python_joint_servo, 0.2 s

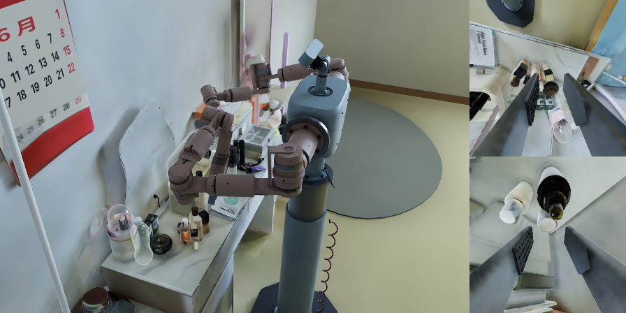R joints -21 91 24 -50 32 96 -85, 584 -242 130, 28 -34 -90, 78 63 0, 42. L joints 4 75 -14 -110 96 -115 -106, 309 286 255, 13 20 -97, -24 96 17, 31. Camera -254 1454 1335, 31 -77 -56, -93 -37 0
right.servo_j([-0.362, 1.597, 0.411, -0.873, 0.565, 1.681, -1.487])
right.gripper.move(0.042)
left.servo_j([0.065, 1.311, -0.241, -1.928, 1.671, -2.015, -1.852])
left.gripper.move(0.031)

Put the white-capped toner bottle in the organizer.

right.servo_j([-0.377, 1.598, 0.407, -0.864, 0.557, 1.664, -1.481])
left.gripper.move(0.029)
